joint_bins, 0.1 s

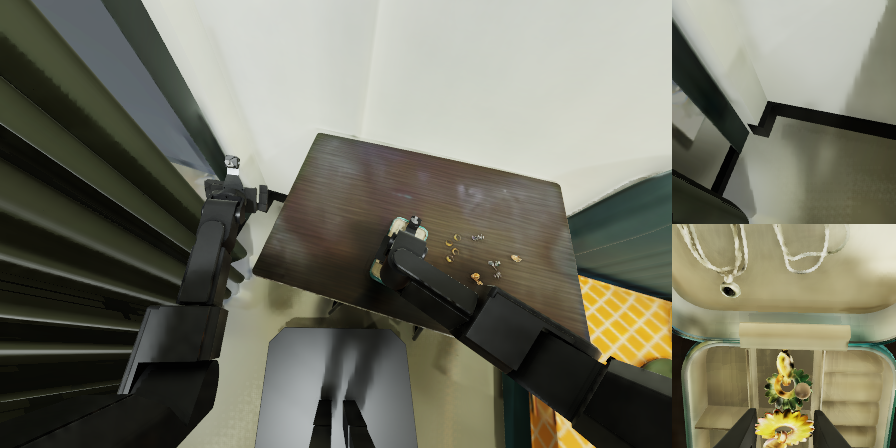R joints -14 17 55 -93 -32 -81 66, 431 -140 45, 18 -10 -98, -47 -88 1, 25. L joints 6 -9 0 86 -1 0 -36, 605 280 132, 83 11 -55, 2 -99 -17, 99. Torso joints 13. Base. Camera 215 27 643, 48 -1 -88, 1 -100 2

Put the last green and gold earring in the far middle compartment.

130 126 124 129 132 130 130 56 128 128 128 128 128 128 128 252 128 128 128 128
